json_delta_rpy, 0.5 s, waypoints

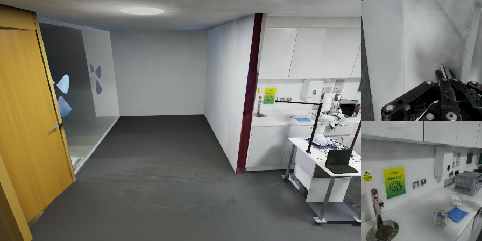R 363 -427 -79, 60 6 -79, 79 9 61, 0. Camera -2469 1889 1141, 93 0 -36, 0 -100 0

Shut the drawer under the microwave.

{"arm": {"position": {"x": 38.2, "y": -8.4, "z": -10.7}, "rotation": {"roll": 0.2, "pitch": 1.6, "yaw": -1.9}}}
